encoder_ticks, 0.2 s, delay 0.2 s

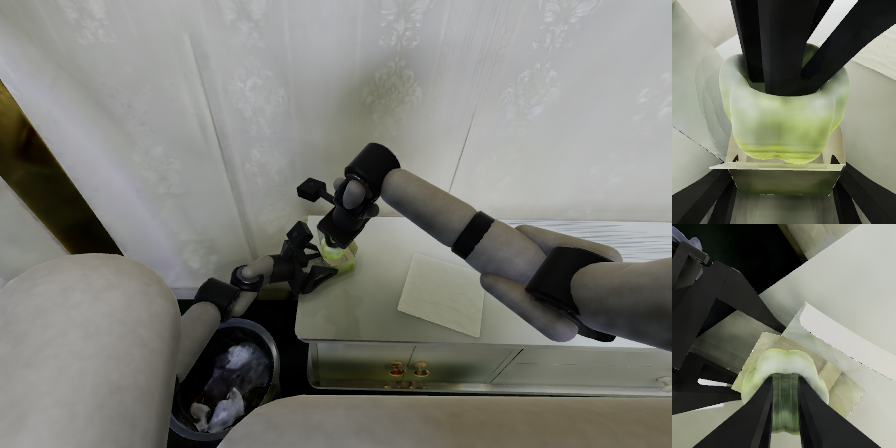R joints -31 6 -46 -91 12 78 -19, 524 65 522, 20 29 -94, 82 -57 0, 15. L joints 5 33 -15 -95 11 -4 -49, 515 79 460, 40 -85 -34, -90 -43 0, 57. Torso joints 322. Base. Camera 67 58 1044, 70 0 -72, 1 -100 0
1699,2114,1530,1009,2182,2935,1827,15,2105,2425,1878,970,2168,2001,1491,57,322,0,0,2048

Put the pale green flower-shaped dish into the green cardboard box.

1683,2138,1515,1009,2185,2916,1801,26,2105,2425,1878,970,2168,2001,1491,54,322,0,0,2048
